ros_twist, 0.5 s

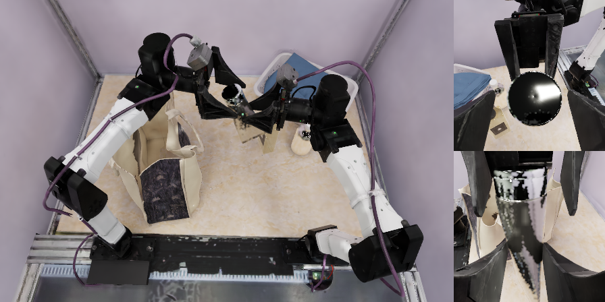R 274 -80 386, 20 98 -1, 98 -20 -2, 42. L 281 -48 430, -20 -98 -1, -98 20 -2, 87. Camera -159 -41 965, 48 2 -88, 2 -100 -1

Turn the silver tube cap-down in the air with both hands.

right_twist: {linear: {x: 0.000, y: 0.000, z: 0.000}, angular: {x: 0.00, y: 0.00, z: 0.00}}
right_gripper: {position: 0.000}
left_twist: {linear: {x: -0.005, y: 0.000, z: -0.001}, angular: {x: 0.00, y: 0.01, z: 0.01}}
left_gripper: {position: 0.043}
